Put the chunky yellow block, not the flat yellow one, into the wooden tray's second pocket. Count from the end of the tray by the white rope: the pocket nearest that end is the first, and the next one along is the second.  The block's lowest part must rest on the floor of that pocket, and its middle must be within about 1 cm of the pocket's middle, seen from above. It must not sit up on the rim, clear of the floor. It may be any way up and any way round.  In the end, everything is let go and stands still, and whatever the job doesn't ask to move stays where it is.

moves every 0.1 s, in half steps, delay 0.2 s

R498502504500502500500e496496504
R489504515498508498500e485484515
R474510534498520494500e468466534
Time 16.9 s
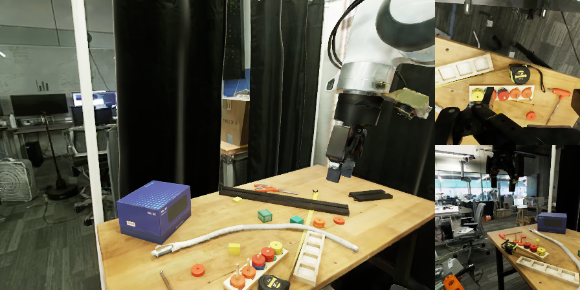C515 R554552363481598490435480426083e644485276

R454518559499532492500e444446558
R434528582497542488500e418428584
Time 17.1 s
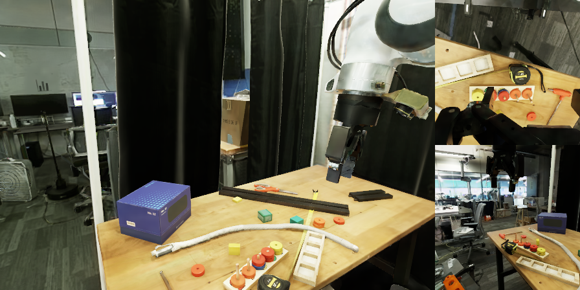C515 R554553363481598490434480427083e643484276

R417540598497550482500e390416610
R402558613495556480500e364412631
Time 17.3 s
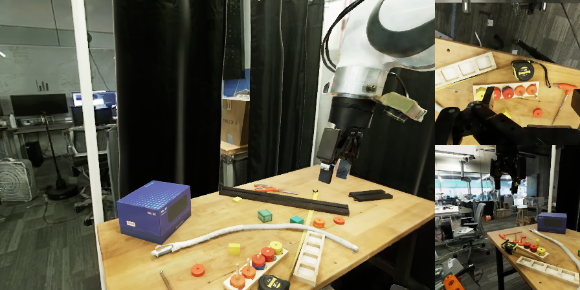C515 R551554366481598491429480433083e641482279

R387578622498560478500e341420649
R379602626498564476500e322434660
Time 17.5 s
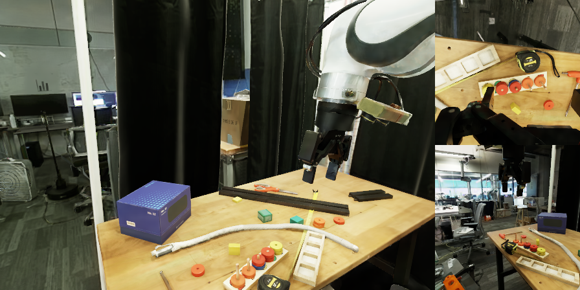C515 R546557372482598493420482443083e635477285

R375622623498564476500e310456665
R374642615500564476500e304480665
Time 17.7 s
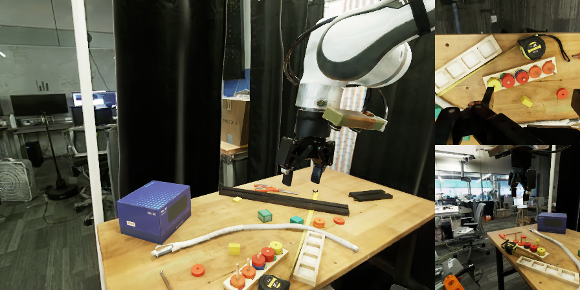C515 R539563379485599495412484455083e626471294

R376656606502562478500e304504659
R381664592503558482500e313526647
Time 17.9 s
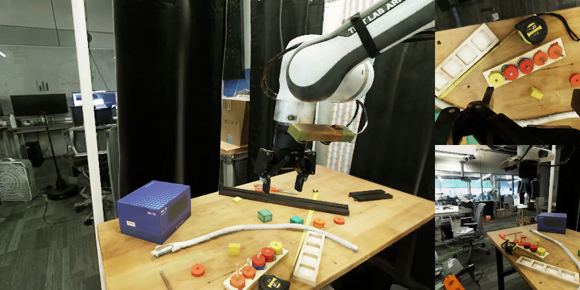C515 R530571387489599496405488470083e614468305

R392664577503554484500e328544632
R407654564503548488500e350556614
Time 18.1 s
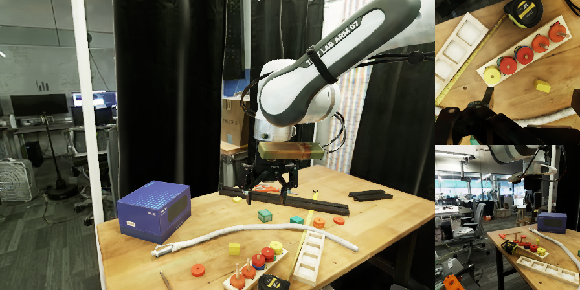C515 R522583393493600497401493485083e601467315

R424636553503540490500e373558593
R441608542503532492500e401554571
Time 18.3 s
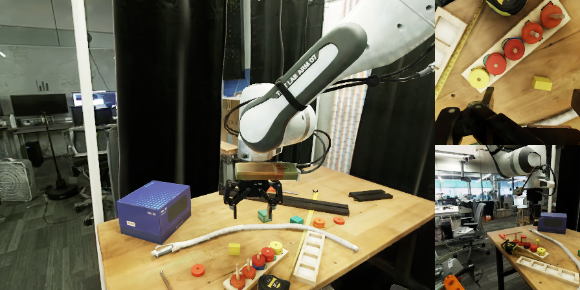C515 R515595397496600498400496498083e589470324

R457572535504522494500e432540547
R474536528504514498500e462524527
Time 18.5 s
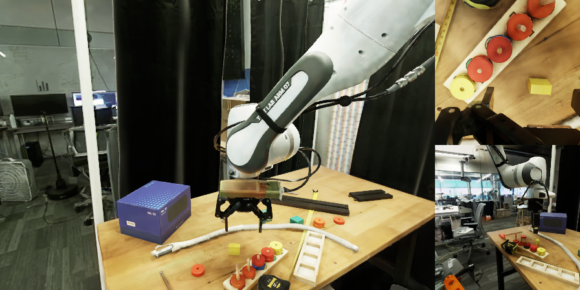C515 R510606399498600498400499508083e581474331

R484510523504508498500
R491496517504506500500
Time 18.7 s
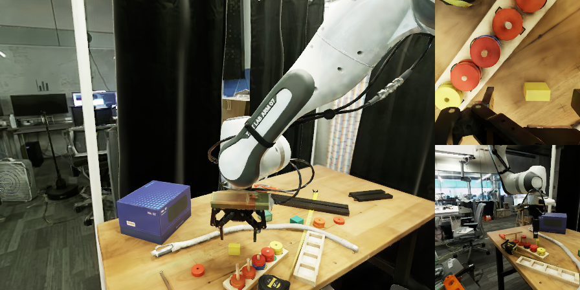C515 R507612400500600498401500513083e575477334

R495490514
R497492512
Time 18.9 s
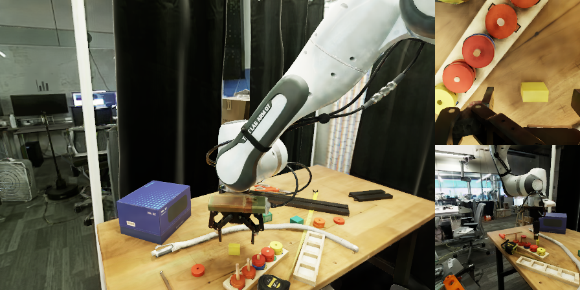C515 R506614401500600499401500515083e574478336

R497494510
R499494510
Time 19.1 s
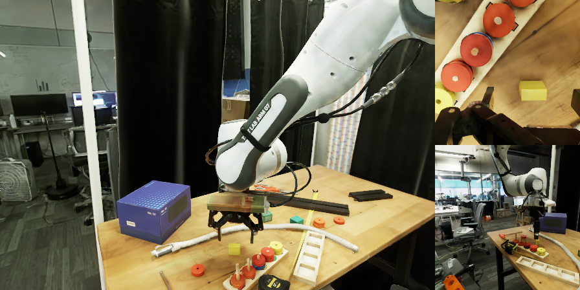C515 R506613402500600499401500515083e574478336

R500496506
hold
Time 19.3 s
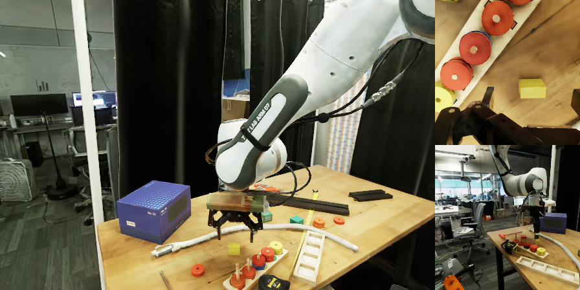C515 R505613402500600499401500516083e574478336

hold
hold
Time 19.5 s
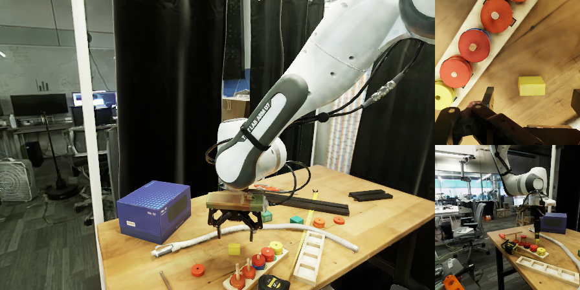C515 R505613403500600500401500516083e574478336

hold
hold
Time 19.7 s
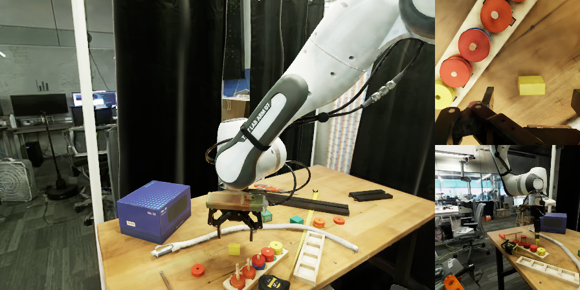C515 R505613403500600500401500517083e574478336

hold
R500510504500496500473
R497520508500492500473
R495526510500490500476
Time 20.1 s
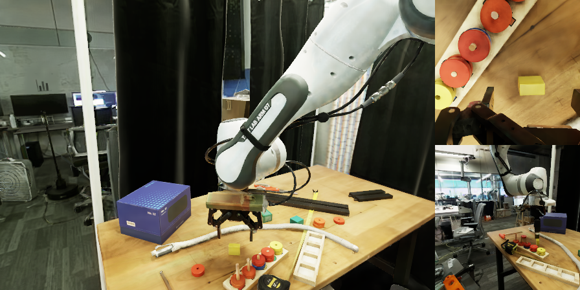C515 R505613403500600500401500516082e574478336

R495526510498490500485
R495528510498490500494
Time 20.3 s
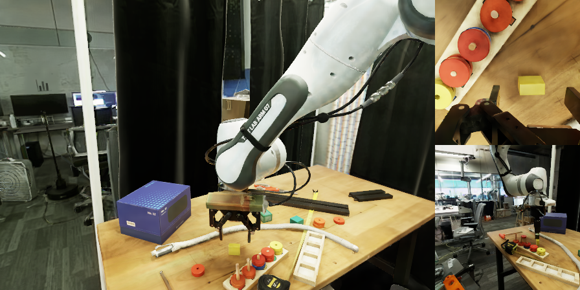C515 R505613403500600500401500516067e573478336

R495526510498490500500
R495526510500492500500
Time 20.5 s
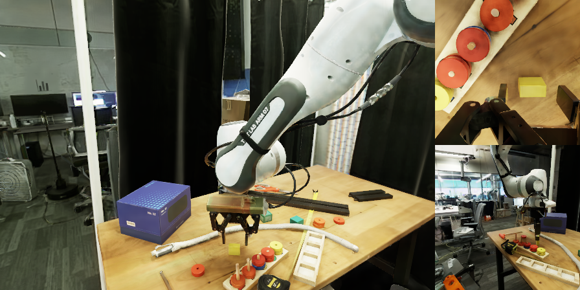C515 R505615403500600500401500514056e572479337

R495520510500492500500
R495518508500494502500
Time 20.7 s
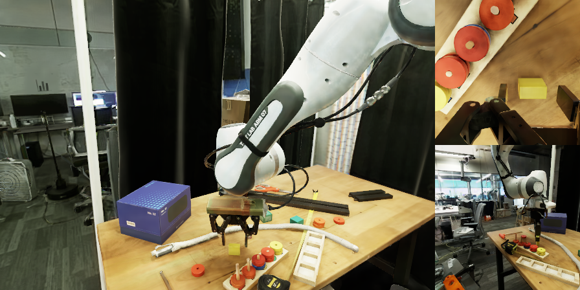C515 R505616404501600500401500513056e572479337

R495516508498494502500
R498514506
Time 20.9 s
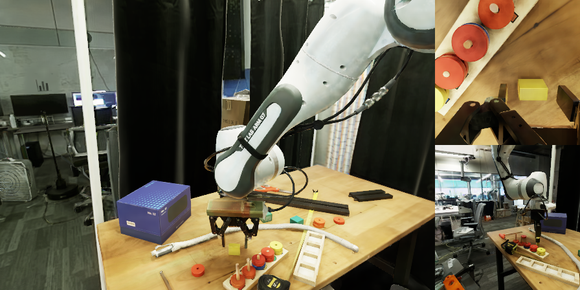C515 R505618404501600501401501513056e571480338

R498510506
R498508506
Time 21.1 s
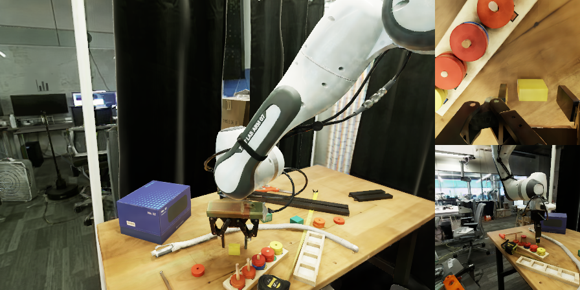C515 R505618404501600501401501512056e570480338

R498506506
R498506504
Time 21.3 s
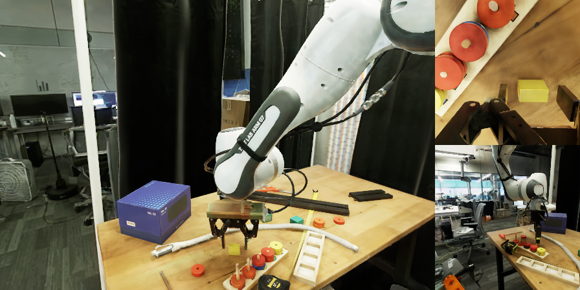C515 R505619404501600501401501512056e570480338

R498506504
R498506504498498502460
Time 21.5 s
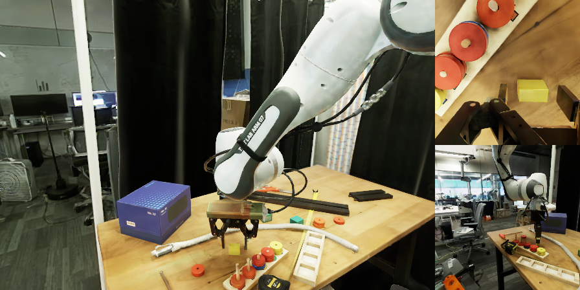C515 R505619404501600501401501512056e570480338

R496506500498498502460
R494504498498500502460
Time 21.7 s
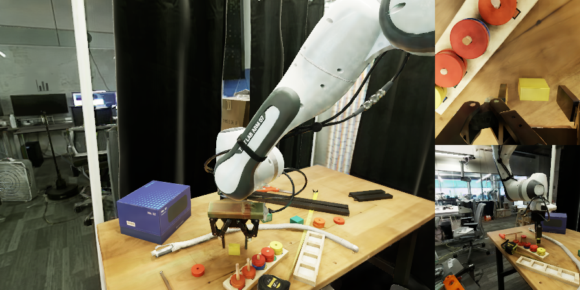C515 R505619405501600501401501511055e570481339

R492502495498500502460
R494500496498500502465
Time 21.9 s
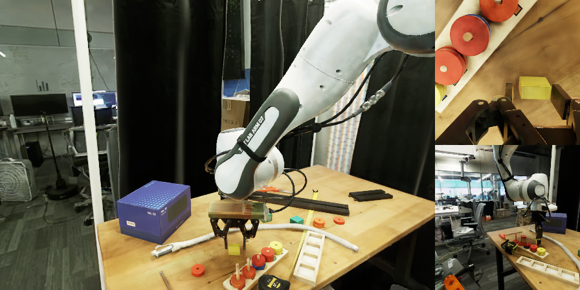C515 R505619405501600501401501510040e570481339

R498500496500500500469
R500500498500500500469
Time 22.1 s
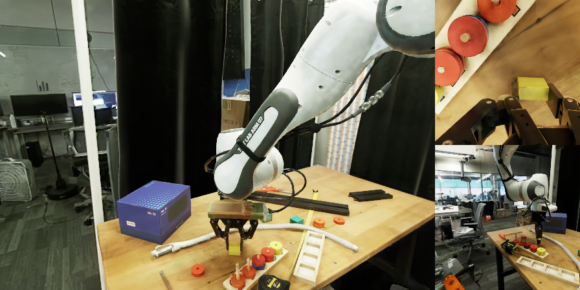C515 R505620405500600500400500510032e570481339

R502500498500502500469
hold
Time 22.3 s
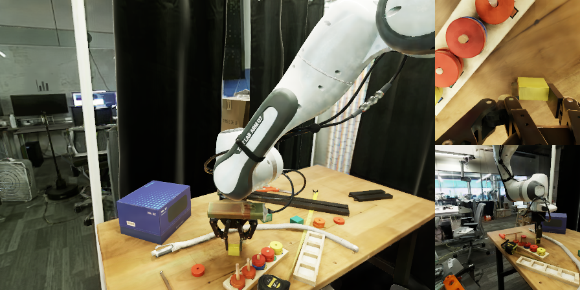C515 R504620405500600500400500510032e570481339

R504482498500496500490
R508464499500490500490
R526442500500474500490
R546422499500460498490
R573418495500450498490
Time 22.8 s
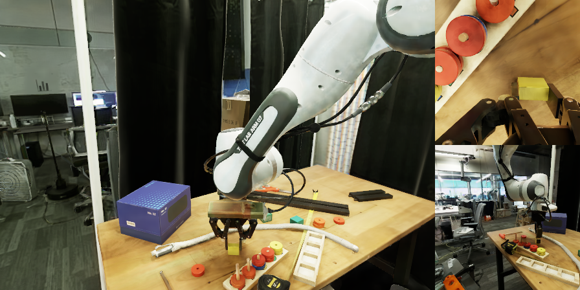C515 R504619405499600500400499507032e570481339

R595420489500446496490
R612436482500444496490
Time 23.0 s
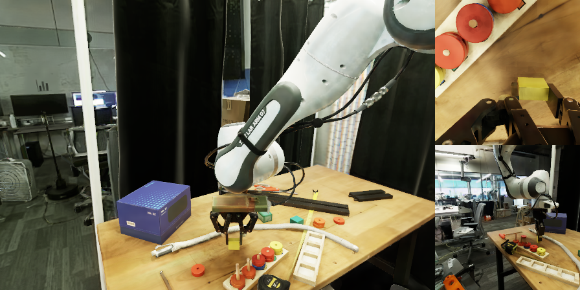C515 R505615407498600501400498497032e573479338

R620448478500442494490
R624460477500440494490
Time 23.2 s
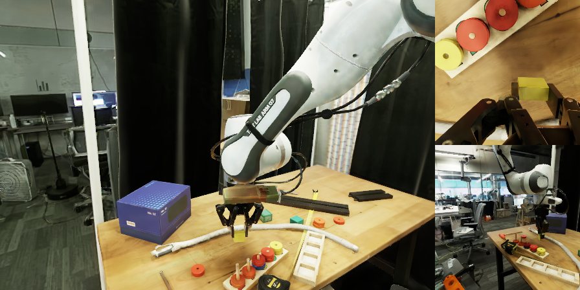C515 R510610408498600501401498484032e577476336

R624468477500440494490
R624476479500440494490
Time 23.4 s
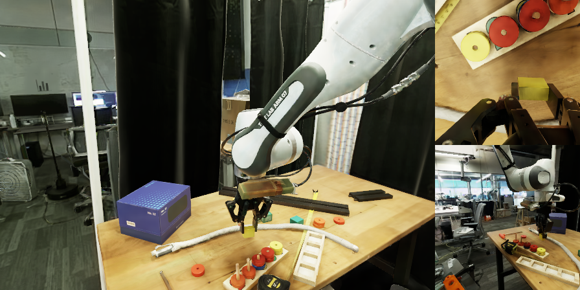C515 R517607408497600501404498471032e582474334

R626482481500440494490
R624488483502442494490
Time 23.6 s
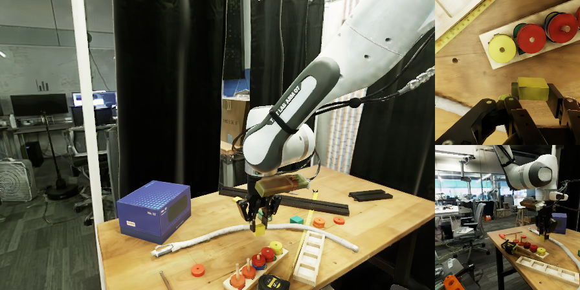C515 R524606408498600500410498457032e586472332

R621494485502442496490
R617502484502440496490
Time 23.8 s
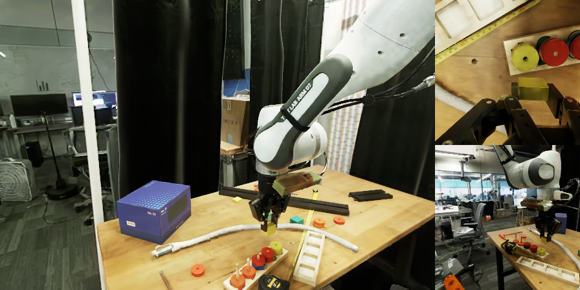C515 R532605408498600500417498444032e589471330

R609506488504442498490
R583506488504456498490
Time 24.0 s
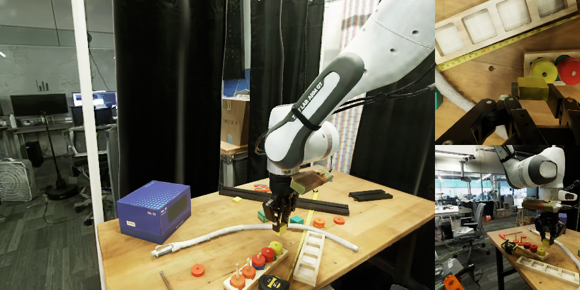C515 R540606407499600499426498433032e592470328

R569510489506466498490
R557512490506472498490
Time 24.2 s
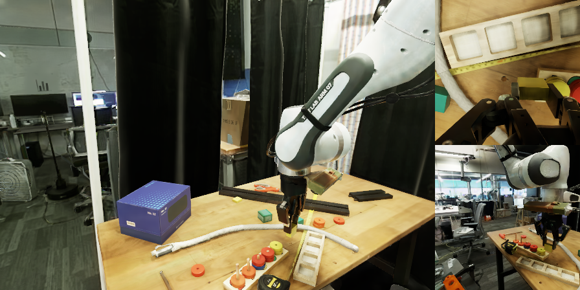C515 R547607407499600498435498424032e594469327

R553512490504476498490
R551512492504478498490
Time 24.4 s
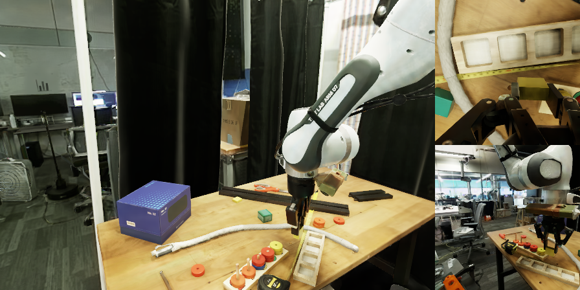C515 R551608407499600499441498419032e595469327

R541506493504484498490
R532508494504488498490
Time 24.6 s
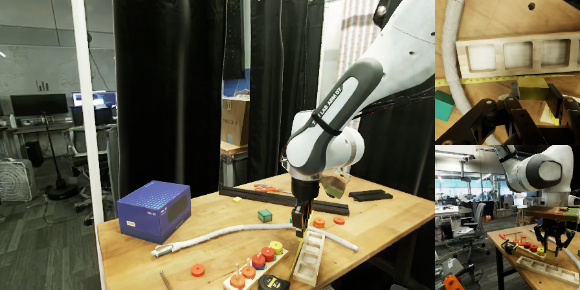C515 R554610407499600499446499416032e596469327

R525508494504490498490
R522512496504492498490
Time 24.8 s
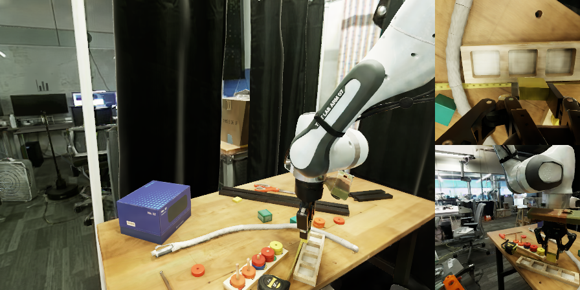C515 R556611407499600499449499414032e596469327

R522514496504492498490
R522516498504494498490
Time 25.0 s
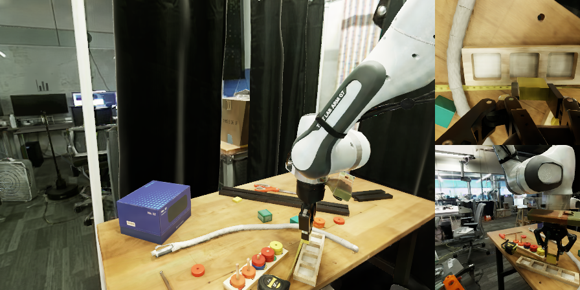C515 R557611406499600499450499413032e596469327

R522516498502494498490
R518512499
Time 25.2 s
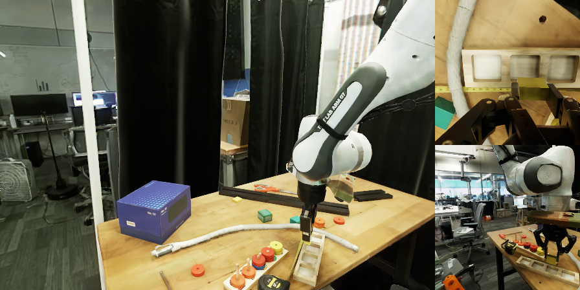C515 R558612406499600500451499413032e596469327

R516508499
R512504499
